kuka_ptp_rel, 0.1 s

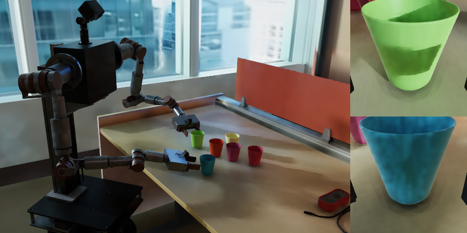R joints -84 80 75 -87 31 16 -18, 590 -118 64, 82 51 -26, 52 -85 0, 72. L joints -72 -83 101 -116 -51 31 48, 466 237 64, 65 -71 -26, -74 -67 0, 72. Camera 1032 -1614 868, -32 88 -34, 94 34 0

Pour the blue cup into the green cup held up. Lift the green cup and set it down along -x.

END
